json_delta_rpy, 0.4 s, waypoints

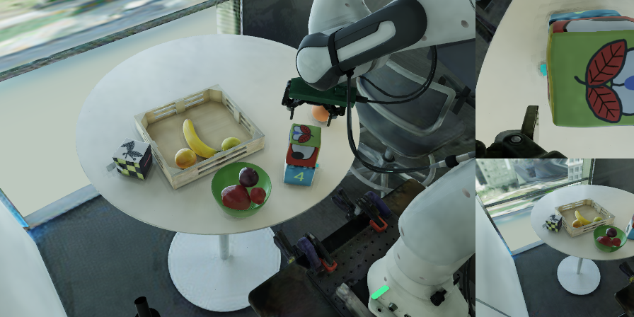R 399 -54 199, 2 1 -100, 75 67 2, 87. Camera -72 493 879, 53 -37 -76, -57 -82 0

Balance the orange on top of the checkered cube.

{"arm": {"position": {"x": 56.0, "y": -90.5, "z": -31.1}, "rotation": {"roll": -0.8, "pitch": 1.0, "yaw": 0.4}}}
